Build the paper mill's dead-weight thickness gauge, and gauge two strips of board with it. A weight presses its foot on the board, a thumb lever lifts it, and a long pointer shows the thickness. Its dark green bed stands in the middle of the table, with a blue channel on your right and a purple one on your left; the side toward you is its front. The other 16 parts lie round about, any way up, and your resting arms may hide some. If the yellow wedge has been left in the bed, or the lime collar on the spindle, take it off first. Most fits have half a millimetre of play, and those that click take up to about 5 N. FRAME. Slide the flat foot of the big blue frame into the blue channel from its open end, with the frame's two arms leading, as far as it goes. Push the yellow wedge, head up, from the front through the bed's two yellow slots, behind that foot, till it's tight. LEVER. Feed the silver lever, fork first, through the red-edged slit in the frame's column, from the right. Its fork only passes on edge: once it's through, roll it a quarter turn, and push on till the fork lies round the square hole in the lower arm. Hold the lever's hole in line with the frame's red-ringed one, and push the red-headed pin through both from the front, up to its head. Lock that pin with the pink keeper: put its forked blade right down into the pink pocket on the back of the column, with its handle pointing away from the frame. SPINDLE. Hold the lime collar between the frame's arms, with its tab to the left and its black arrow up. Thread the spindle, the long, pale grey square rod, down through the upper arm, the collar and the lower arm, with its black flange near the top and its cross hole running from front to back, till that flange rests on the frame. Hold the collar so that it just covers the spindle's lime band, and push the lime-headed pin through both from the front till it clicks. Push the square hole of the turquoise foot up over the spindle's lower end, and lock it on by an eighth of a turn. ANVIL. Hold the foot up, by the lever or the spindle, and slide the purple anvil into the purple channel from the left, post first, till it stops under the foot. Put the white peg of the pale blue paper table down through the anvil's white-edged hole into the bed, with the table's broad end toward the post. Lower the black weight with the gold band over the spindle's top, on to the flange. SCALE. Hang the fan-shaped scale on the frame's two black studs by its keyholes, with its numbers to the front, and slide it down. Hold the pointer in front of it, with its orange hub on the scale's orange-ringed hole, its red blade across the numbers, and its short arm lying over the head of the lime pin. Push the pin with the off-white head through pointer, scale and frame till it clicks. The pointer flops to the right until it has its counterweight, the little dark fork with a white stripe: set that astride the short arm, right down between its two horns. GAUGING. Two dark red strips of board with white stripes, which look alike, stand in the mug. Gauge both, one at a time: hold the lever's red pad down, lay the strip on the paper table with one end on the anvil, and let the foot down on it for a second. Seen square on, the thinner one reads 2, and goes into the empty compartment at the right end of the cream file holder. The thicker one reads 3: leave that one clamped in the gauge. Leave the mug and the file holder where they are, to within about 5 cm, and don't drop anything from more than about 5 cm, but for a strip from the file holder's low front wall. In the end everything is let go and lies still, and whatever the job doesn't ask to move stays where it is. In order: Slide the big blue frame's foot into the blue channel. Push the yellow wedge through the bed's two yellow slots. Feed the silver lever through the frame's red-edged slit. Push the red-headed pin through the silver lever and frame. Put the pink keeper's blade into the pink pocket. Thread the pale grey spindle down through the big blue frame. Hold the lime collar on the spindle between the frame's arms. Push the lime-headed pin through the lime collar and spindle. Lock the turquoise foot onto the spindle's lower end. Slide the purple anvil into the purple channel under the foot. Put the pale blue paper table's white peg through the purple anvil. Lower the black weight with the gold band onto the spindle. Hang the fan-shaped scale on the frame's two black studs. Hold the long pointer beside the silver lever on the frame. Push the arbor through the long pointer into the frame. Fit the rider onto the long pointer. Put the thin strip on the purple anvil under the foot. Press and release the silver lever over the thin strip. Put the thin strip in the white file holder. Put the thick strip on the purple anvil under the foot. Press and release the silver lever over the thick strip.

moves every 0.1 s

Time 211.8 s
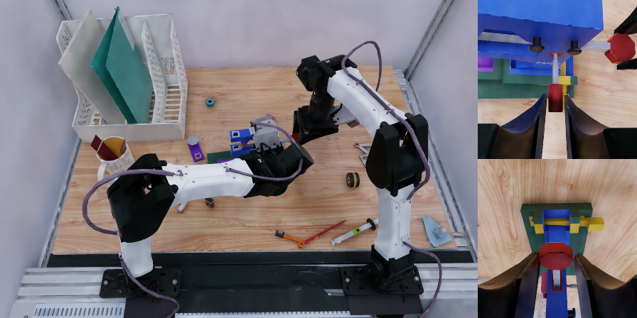C558 R540701392500600495514495401034 L522700381499552585596477515014

L500500504
hold
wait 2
L501500504
L501500507
